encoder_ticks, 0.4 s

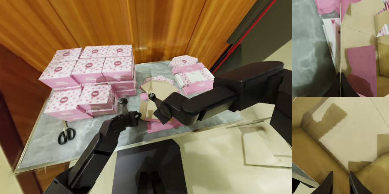R joints -62 24 109 -128 -66 -68 69, 364 -59 74, 6 5 -100, 67 -74 0, 20. L joints -15 -17 -26 123 44 24 -51, 380 61 48, 49 -58 -64, -13 -78 61, 1. Torso joints 89. Base. Camera 220 25 518, 50 0 -86, 0 -100 0
1344,2319,3290,593,1298,1276,2836,20,1876,1859,1756,3445,2551,2324,1472,1,89,0,0,2048

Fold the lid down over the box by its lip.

1342,2318,3293,589,1300,1274,2836,21,1876,1859,1756,3445,2551,2324,1472,0,89,0,0,2048
